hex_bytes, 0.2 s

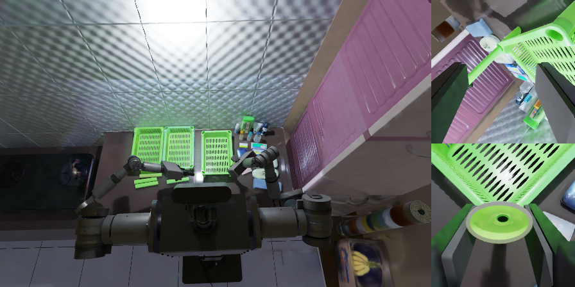R 98 1227 506, -31 89 32, 70 -1 72, 26. L -140 1243 465, 85 52 6, -43 64 64, 39. Camera 1419, 0 89 46, 100 0 0

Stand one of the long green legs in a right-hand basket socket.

7FA80A809800800800FFF80080080080080080086E
